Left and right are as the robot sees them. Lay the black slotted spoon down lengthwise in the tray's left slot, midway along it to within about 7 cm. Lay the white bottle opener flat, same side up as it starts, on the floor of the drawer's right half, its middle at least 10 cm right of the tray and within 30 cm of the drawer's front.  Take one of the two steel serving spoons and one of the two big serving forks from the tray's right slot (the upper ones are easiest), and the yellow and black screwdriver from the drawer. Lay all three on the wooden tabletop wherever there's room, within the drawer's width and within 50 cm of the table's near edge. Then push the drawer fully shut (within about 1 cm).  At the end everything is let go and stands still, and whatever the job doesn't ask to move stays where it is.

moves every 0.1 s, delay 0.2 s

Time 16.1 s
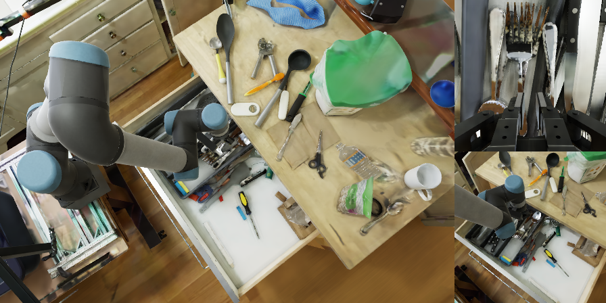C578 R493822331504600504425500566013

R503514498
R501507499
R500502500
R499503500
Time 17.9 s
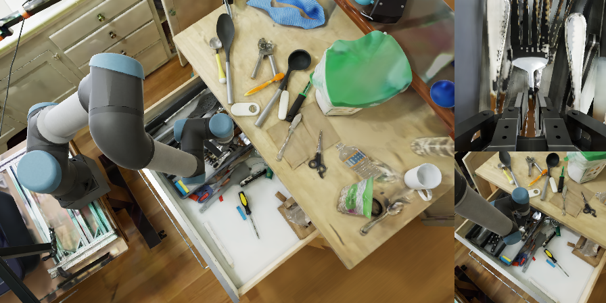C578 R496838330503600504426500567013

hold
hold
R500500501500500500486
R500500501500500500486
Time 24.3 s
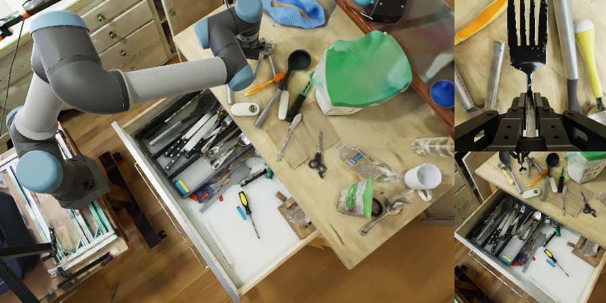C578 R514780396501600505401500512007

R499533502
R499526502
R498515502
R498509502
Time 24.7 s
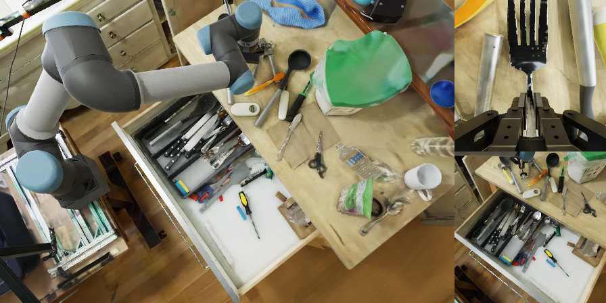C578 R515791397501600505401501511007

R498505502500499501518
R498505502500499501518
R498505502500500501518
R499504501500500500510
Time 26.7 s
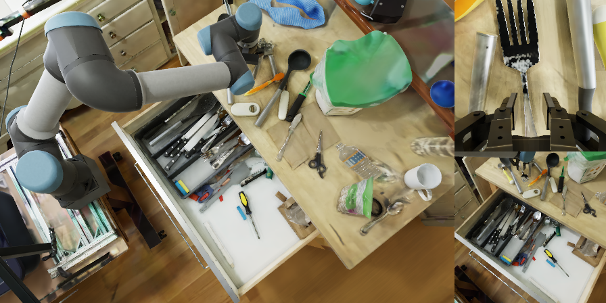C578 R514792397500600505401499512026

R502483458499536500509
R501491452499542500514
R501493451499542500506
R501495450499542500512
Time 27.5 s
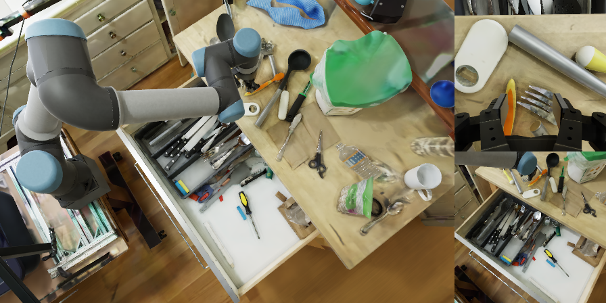C578 R513786369501600501447499585047

R502500460500533500505
R502503473500522500505
R501506482500515500500
R501503492500506499500
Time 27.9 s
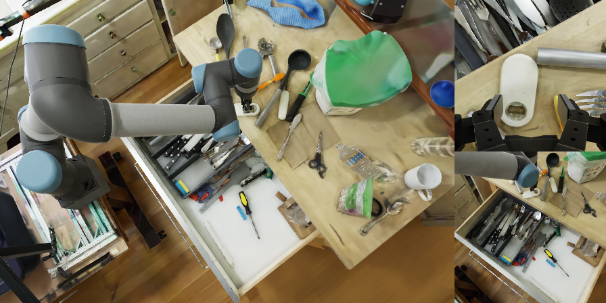C578 R513787354500600500490500599057

R501501495
R502498498
R502497498
R502497498
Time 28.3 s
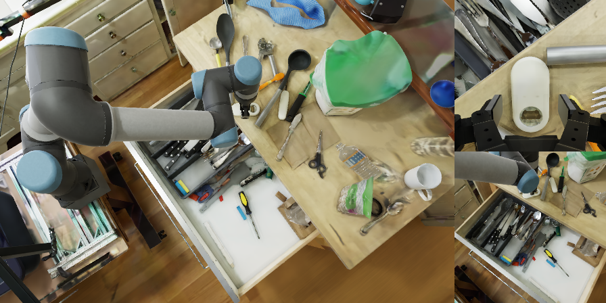C578 R513789351500600500499500600057

R501498499
hold
hold
hold
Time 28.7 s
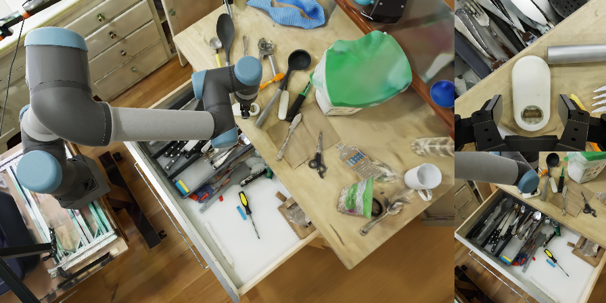C578 R513788351500600500499500600057

R500504500
R499510501500499500500
R499519501
R498525501500498501500
R498524501
R497520501
R498512501
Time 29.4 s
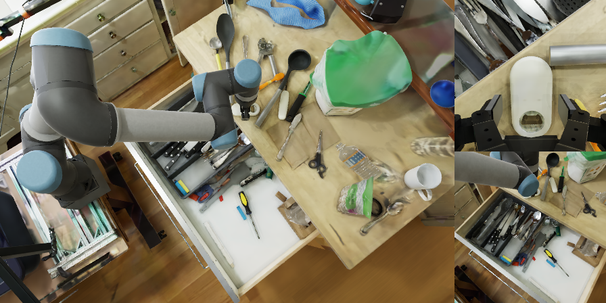C578 R513794351501600500498500600057

R498508501
R498504501
R498504501
R498504501
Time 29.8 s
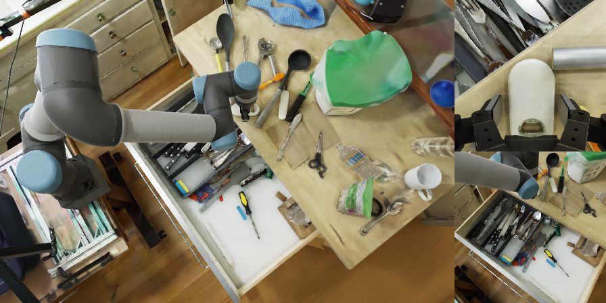C578 R513797351500600500497500600057

R499503501
R499502501
hold
hold
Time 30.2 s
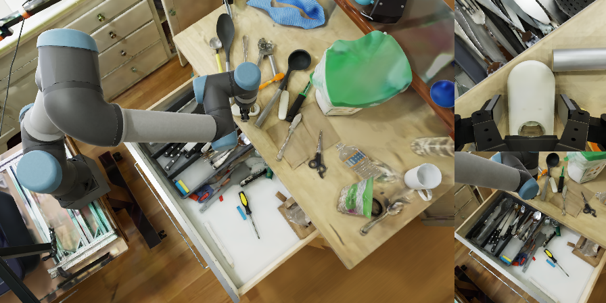C578 R513797351500600500497500600057

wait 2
R500499500
R500498500
R500497500
R500496500
R501495500500500500460
R501494500500500499460
R501493500500500499460
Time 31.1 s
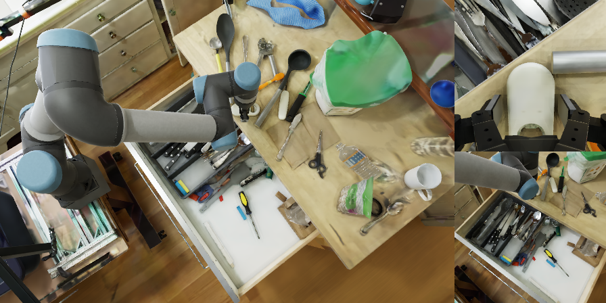C578 R512798351499600500497500600057

R501492500500500499460
R502491500500500500460
R502490500500500499460
R502487500
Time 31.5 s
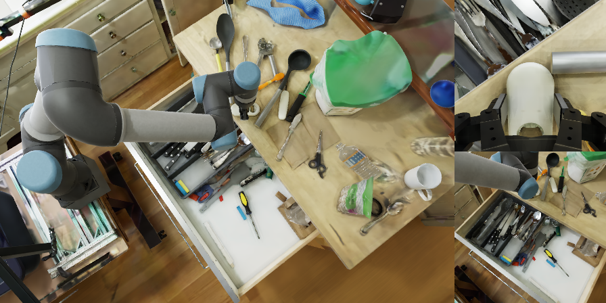C578 R512797351499600500497500600046

R502485500
R502488500
R502492500
R502495500
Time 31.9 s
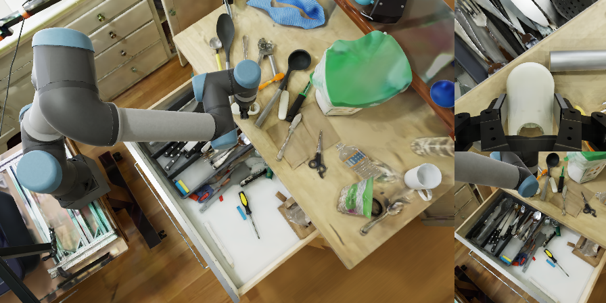C578 R512794351499600500497500600046

R502495500
R501497500
R501498500
hold
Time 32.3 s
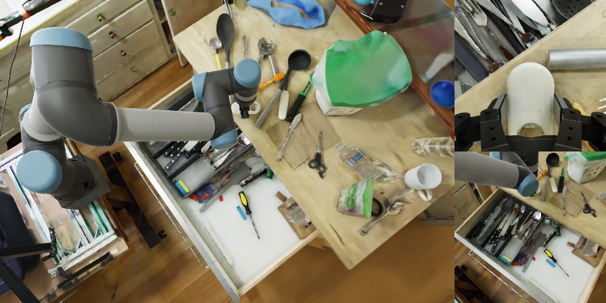C578 R513793351500600500497500600046

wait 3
R500493499
R500486498
R498478492500497500490
R497475485500494500490
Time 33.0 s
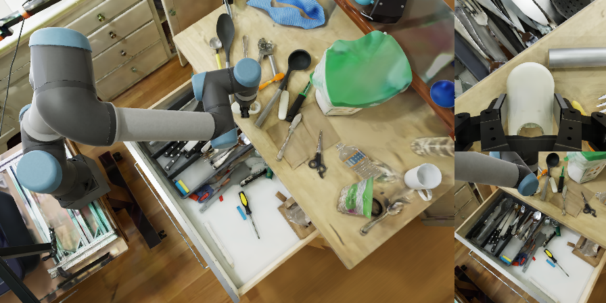C578 R513791351500600500497500600046

R495482471500488500490
R493492460500485501490
R490502446500479501490
R488505438500476500490
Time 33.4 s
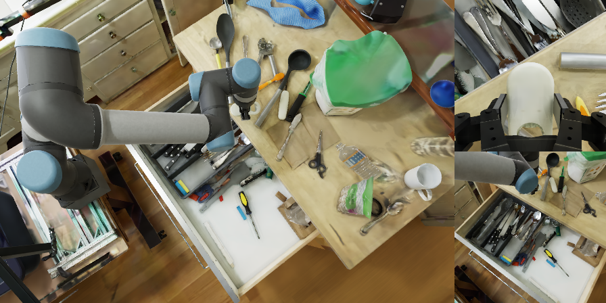C578 R511784345500600500487500599046

R486507432500474500490
R486508431500473500490
R486507430500473501490
R486508430500473500490
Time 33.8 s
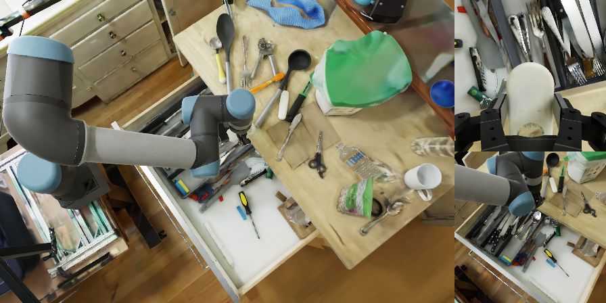C578 R507785323500600500458500591046

R486508431500473500490
R487510431500473500490
R488513432500473500490
R489517432500473500490
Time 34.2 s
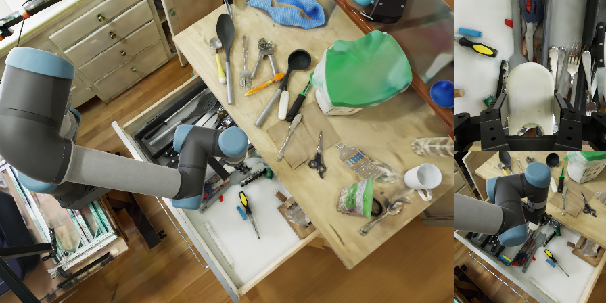C578 R502788298500600500430500571046

R491523434500473500490
R494528435500474501490
R497538440500476501490
R500544443500477501490
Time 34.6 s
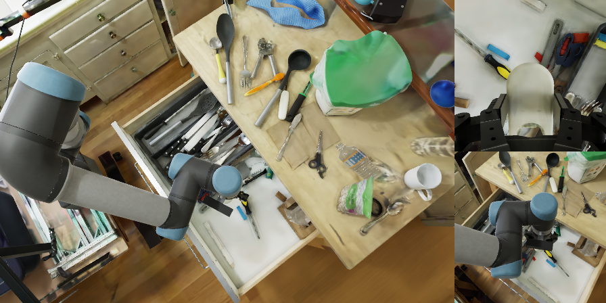C578 R499793273501600500410501543046

R504553451501479501490
R507556455501481501490
R509560461501483501490
R509560463500484500490
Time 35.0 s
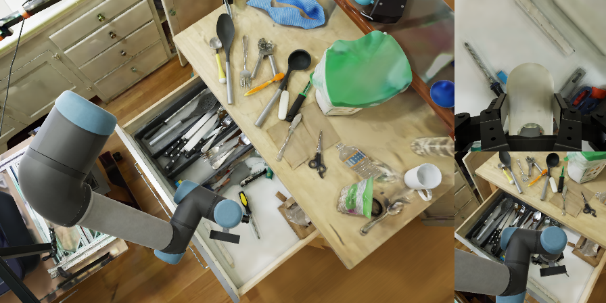C578 R500808254500600500401500516046

R506560473500489500490
R503558482500493500490
R500552492
R499546496
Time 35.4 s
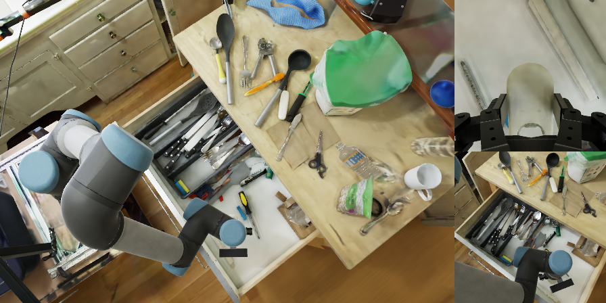C578 R503829242500600500400500498046

R498533499
R498524499
R498512500
R498508500
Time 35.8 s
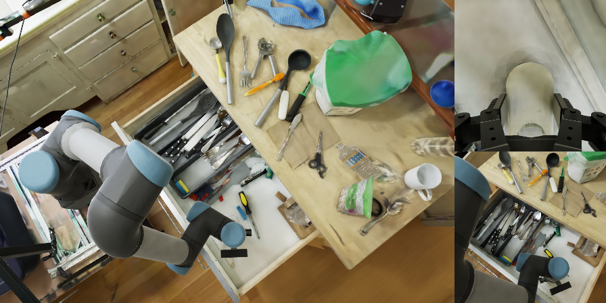C578 R504843241500600500400500496046

R498504499500500501514
R498504499500500501512
R498503500501500501512
R498503501501500500509
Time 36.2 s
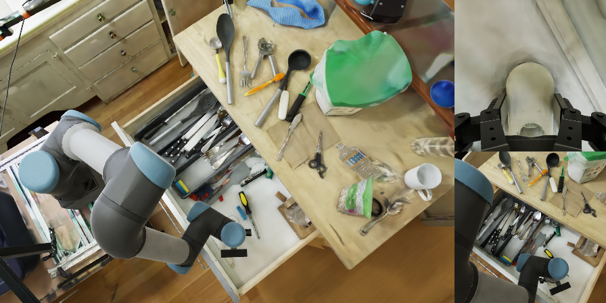C578 R504845241500600499400500496047

R499503501
R499502500
hold
hold
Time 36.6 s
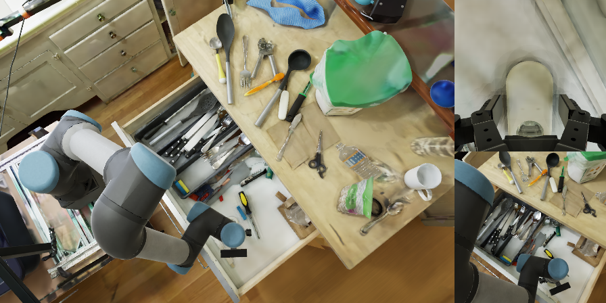C578 R504845241500600500400500496058

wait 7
R500492500
R500485500
R502471504500499500500
R504462507500497500500
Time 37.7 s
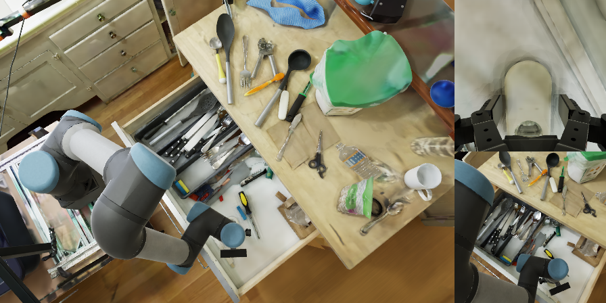C578 R503844241500600500400500496058

R510464521500493500500
R515472531500490500500
R522486548500485500491
R526492556499482499491
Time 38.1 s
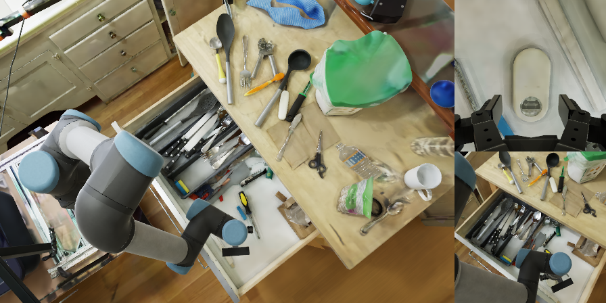C578 R505833245499600501400499491058

R525500555499482499488
R522503548500484500500
R514509530500490500500
R509512519500494500500
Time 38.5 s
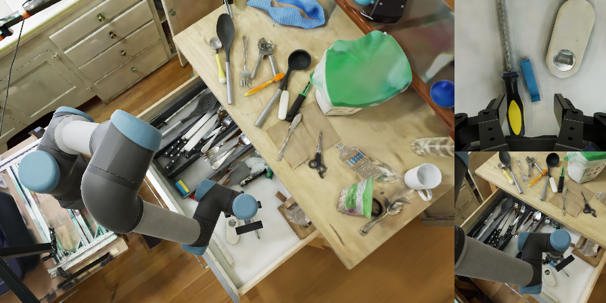C578 R513831264500600500404500471047

R503509507
R502504504
R501500502
hold
